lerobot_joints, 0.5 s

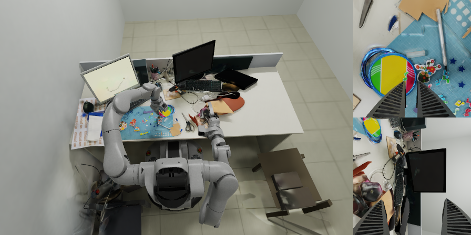R joints -126 13 10 -168 -82 16 56, 439 -240 286, 94 2 -33, 33 2 94, 119. L joints -19 14 140 -69 -31 -1 -50, 596 101 35, 9 -3 -100, -76 65 -9, 24. Camera -189 -26 1308, 50 -1 -87, -4 -100 -2
{"right_j1.pos": -126.1, "right_j2.pos": 12.9, "right_j3.pos": 10.4, "right_j4.pos": -168.4, "right_j5.pos": -82.1, "right_j6.pos": 15.9, "right_j7.pos": 55.7, "right_grip.pos": 99, "left_j1.pos": -19.3, "left_j2.pos": 13.6, "left_j3.pos": 139.6, "left_j4.pos": -68.8, "left_j5.pos": -31.1, "left_j6.pos": -1.3, "left_j7.pos": -49.9, "left_grip.pos": 20}

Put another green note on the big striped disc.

{"right_j1.pos": -126.1, "right_j2.pos": 12.9, "right_j3.pos": 10.4, "right_j4.pos": -168.4, "right_j5.pos": -82.1, "right_j6.pos": 15.9, "right_j7.pos": 55.7, "right_grip.pos": 99, "left_j1.pos": -20.2, "left_j2.pos": 22.9, "left_j3.pos": 143.8, "left_j4.pos": -62.5, "left_j5.pos": -9.4, "left_j6.pos": -37.8, "left_j7.pos": -46.7, "left_grip.pos": 15}
